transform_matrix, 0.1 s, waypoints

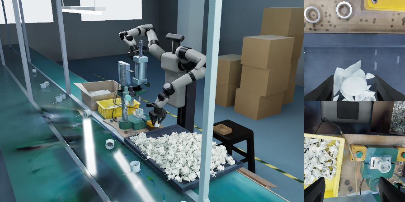R 209 -183 399, -18 23 -96, -4 97 24, 57. L 359 271 95, -1 -19 -98, -100 2 0, 42. Camera 1281 1545 823, -54 -77 -34, -82 57 0
right matrix: -0.983 -0.042 -0.180 0.209 -0.083 0.970 0.228 -0.183 0.165 0.239 -0.957 0.399; gripper: 0.057
left matrix: -0.022 -1.000 -0.005 0.359 -0.981 0.023 -0.192 0.271 0.192 0.001 -0.981 0.095; gripper: 0.042

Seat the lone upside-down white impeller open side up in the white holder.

right matrix: -0.987 -0.001 -0.163 0.201 -0.055 0.944 0.327 -0.207 0.153 0.331 -0.931 0.386
left matrix: 0.002 -1.000 0.000 0.349 -0.954 -0.002 -0.300 0.268 0.300 0.001 -0.954 0.119; gripper: 0.037
